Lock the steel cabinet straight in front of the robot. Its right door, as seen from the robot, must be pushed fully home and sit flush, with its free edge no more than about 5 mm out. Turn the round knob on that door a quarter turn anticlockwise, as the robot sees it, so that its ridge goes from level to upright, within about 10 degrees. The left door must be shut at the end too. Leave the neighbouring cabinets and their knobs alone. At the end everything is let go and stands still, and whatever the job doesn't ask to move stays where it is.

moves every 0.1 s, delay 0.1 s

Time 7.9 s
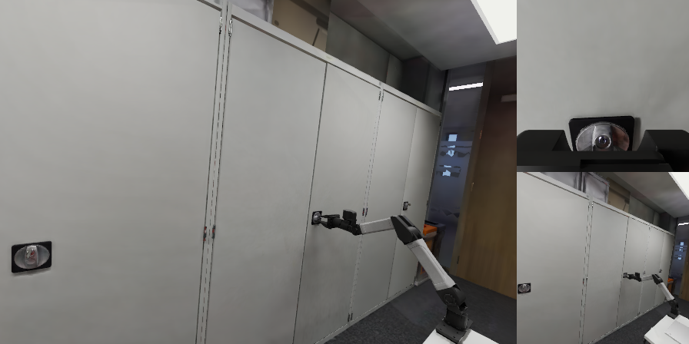C504 R602591595445504583499600494026

R500500501500500500487
R499500500500500500487
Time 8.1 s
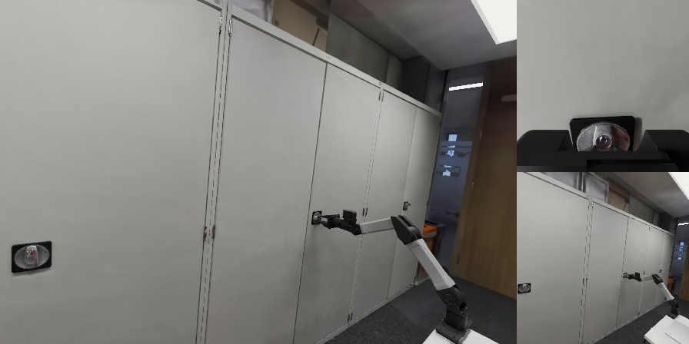C504 R602591595445504583499600494024

R499500500500500500487
R498500503505500493490
R498500504509500486490
R498500504518500474490
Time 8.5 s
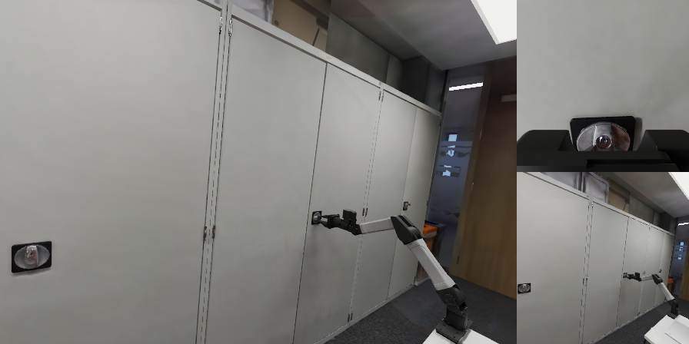C504 R601591595445504583501600496024

R498500502524500465490
R502500500530501456490
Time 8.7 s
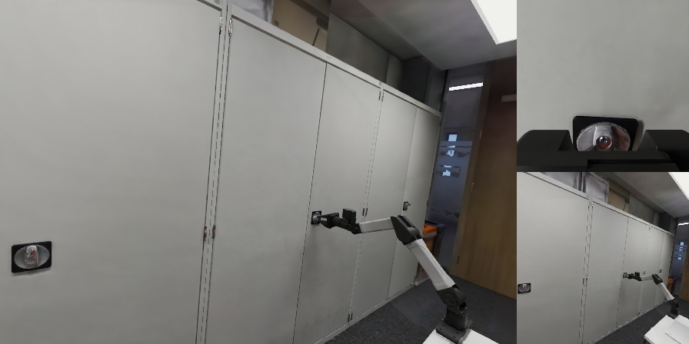C504 R601591595443503582512599504024

R504500498534502450490
R506500497537503446490
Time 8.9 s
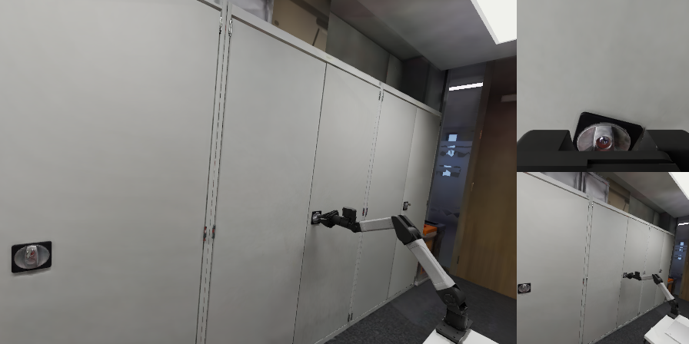C504 R601591595442503582531593519024

R506500497538504443490
R505501497536503444490
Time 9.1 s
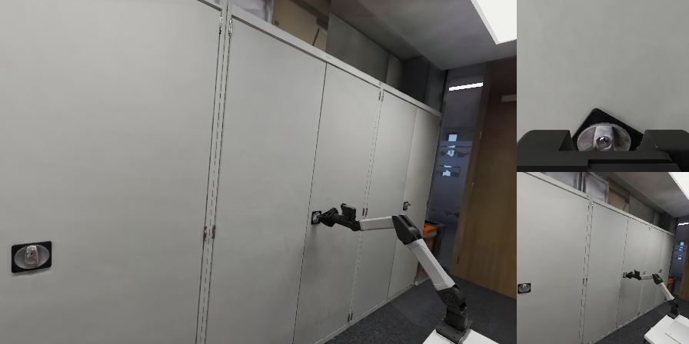C504 R600591595443501582551579534024

R505501499535502445490
R505501499530502452490
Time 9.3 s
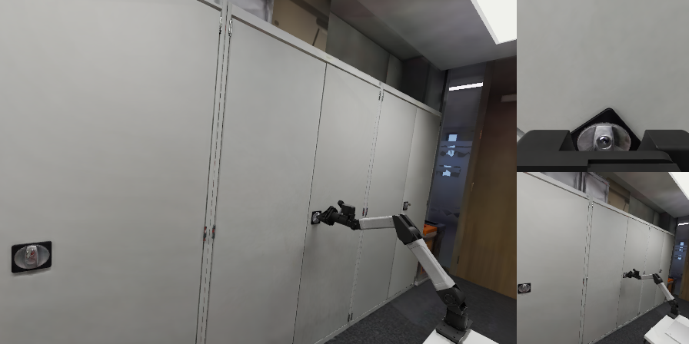C504 R600591595444501583569557546024

R505500499525502458490
R505500499520501467490
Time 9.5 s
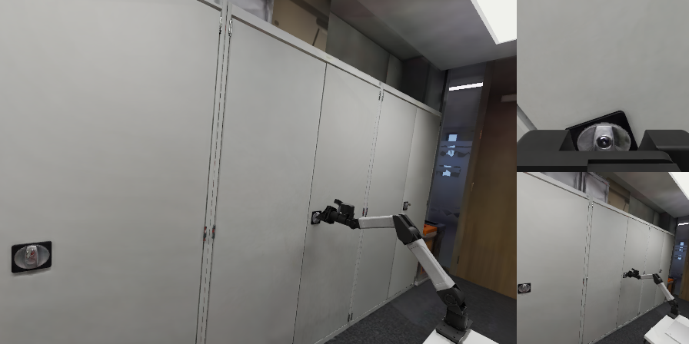C504 R600591595444501583578533552024

R505500500515501474490
R505500499510501482490
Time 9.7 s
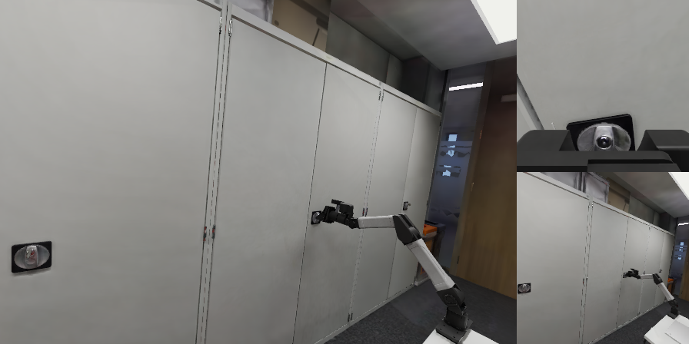C504 R600592594445501583582516555024

R504499501506501488490
R503499502503500493490
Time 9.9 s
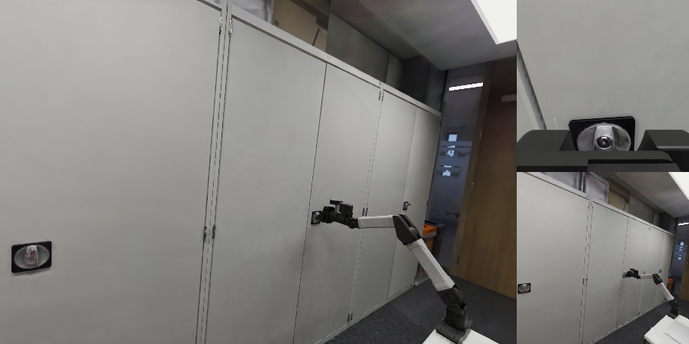C504 R600592594445501583583508555024

R502499503502500494490
R500500500500500500490
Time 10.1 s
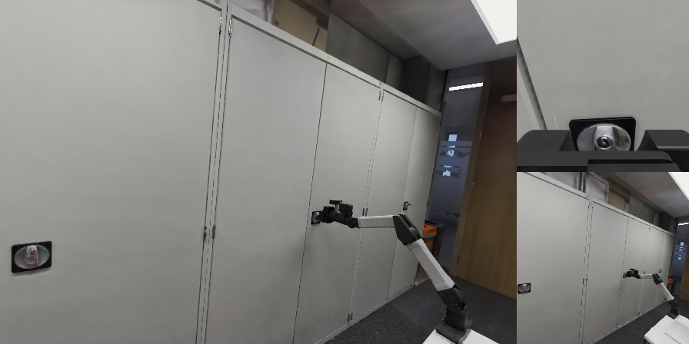C504 R600592594445502583583507555024

R500500500
hold
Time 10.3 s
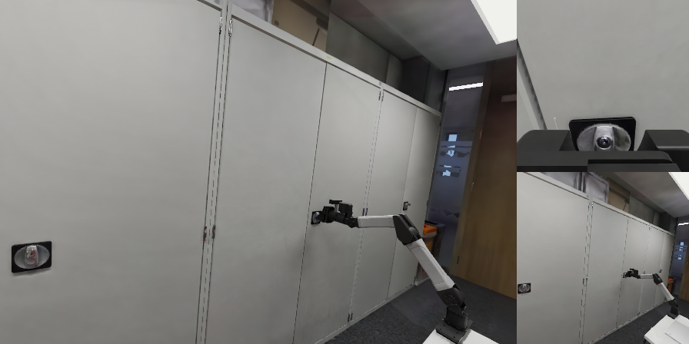C504 R600592594445503583583507555024

hold
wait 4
R501499499500500500532
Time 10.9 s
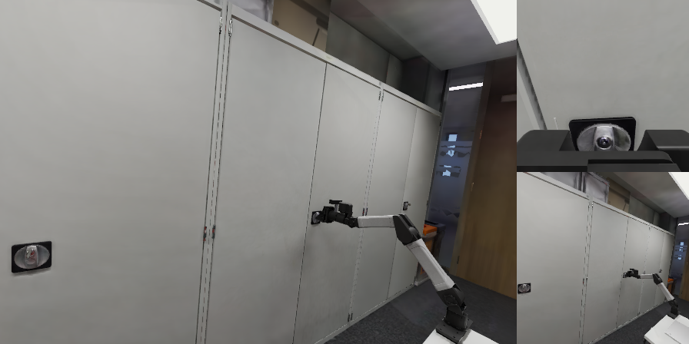C504 R600592594445503583583507555024

R501498498500500500532
R505495492500500500526
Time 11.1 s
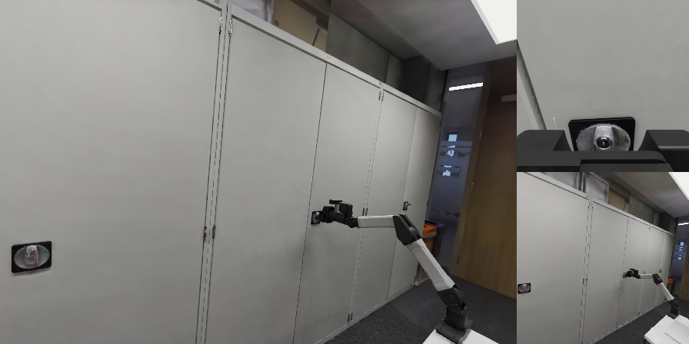C504 R600592595445502583583507555039

R510493486500500500505
R518491475
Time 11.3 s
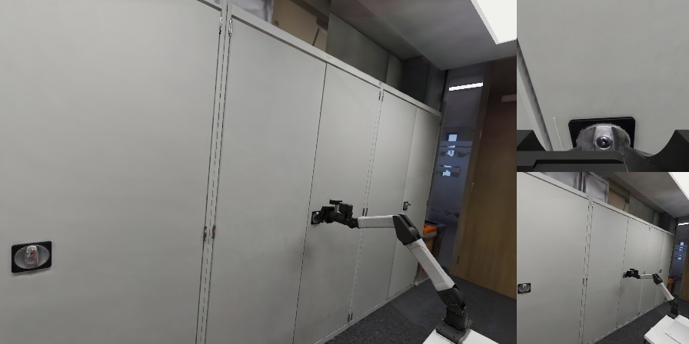C504 R600593594445503583583507555056

R521478469
R519464471504500503500
